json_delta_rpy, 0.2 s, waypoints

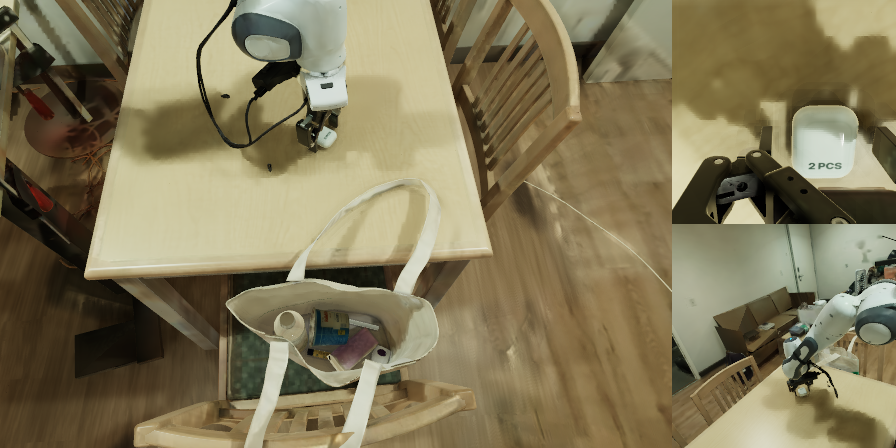R 702 -129 9, 0 0 -100, 76 66 0, 75. Camera 560 -702 740, 13 44 -89, 96 -27 1

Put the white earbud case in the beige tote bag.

{"arm": {"position": {"x": -2.0, "y": -0.1, "z": 1.8}, "rotation": {"roll": 0.2, "pitch": 0.1, "yaw": 0.1}, "grip": 0.39}}
